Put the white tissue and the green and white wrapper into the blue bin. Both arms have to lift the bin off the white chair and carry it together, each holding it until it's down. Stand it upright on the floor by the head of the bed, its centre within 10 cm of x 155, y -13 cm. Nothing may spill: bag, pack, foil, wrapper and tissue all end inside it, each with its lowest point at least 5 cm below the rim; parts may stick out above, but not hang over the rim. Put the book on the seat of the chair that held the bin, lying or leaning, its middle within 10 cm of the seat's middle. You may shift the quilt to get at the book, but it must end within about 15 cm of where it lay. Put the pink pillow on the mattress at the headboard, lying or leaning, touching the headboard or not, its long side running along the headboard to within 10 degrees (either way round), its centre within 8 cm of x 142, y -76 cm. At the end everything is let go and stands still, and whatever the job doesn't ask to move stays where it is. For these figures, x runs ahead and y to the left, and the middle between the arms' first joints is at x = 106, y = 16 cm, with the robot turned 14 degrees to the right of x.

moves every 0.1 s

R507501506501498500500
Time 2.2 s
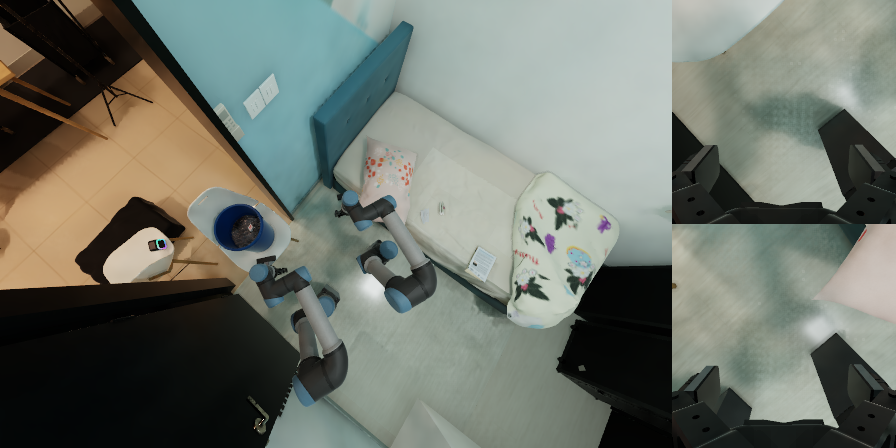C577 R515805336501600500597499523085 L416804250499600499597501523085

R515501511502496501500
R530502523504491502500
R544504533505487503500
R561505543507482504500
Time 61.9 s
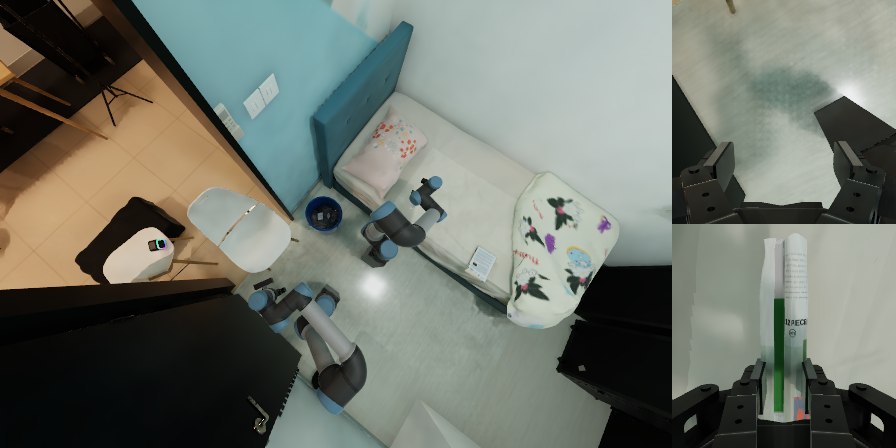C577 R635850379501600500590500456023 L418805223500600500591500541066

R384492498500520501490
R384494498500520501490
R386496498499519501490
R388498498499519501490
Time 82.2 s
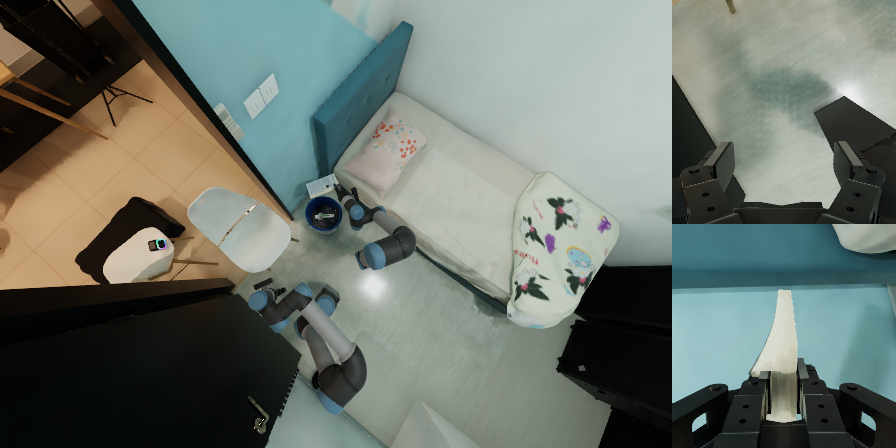C577 R495818388456550575526586457014 L418805223500600500591500541066

R498499500
hold
hold
hold
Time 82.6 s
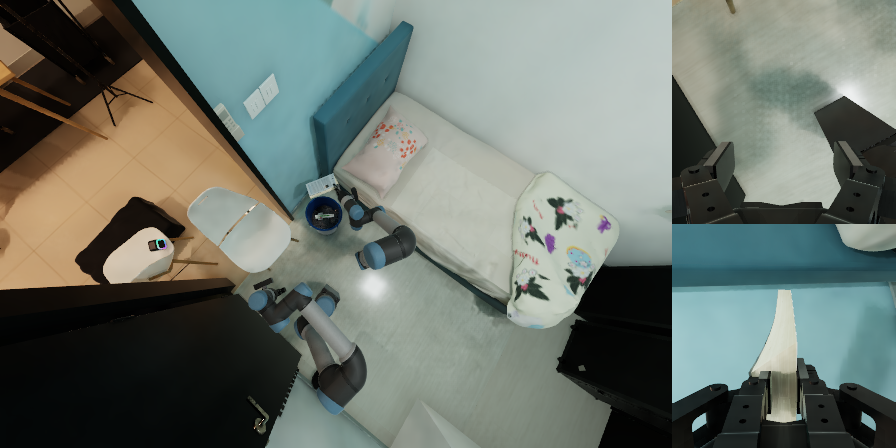C577 R495818388456550575525587457014 L418805223500600500591500541066

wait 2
R493503495500498500490
R485505489500496500490
R469510477500493500490
R455514467501490501490
R439518455501487501490
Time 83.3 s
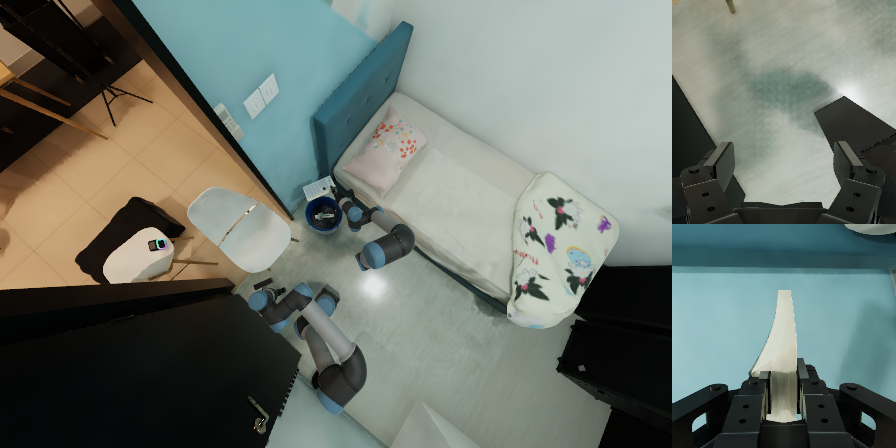C577 R489820383452549572527587459014 L418805223500600500591500541066

R428522447502484502490
R419524441502482502490
R415526437502481502490
R412526436502481502490
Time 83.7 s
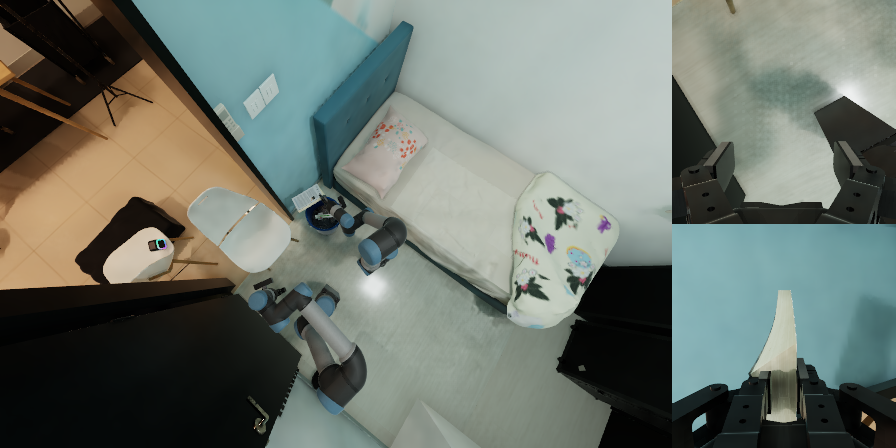C577 R470825370441547566531588464014 L418805223500600500591500541066

R411527436502482502490
R410527438502483502490
R410527439502484503490
R409527442502485503490
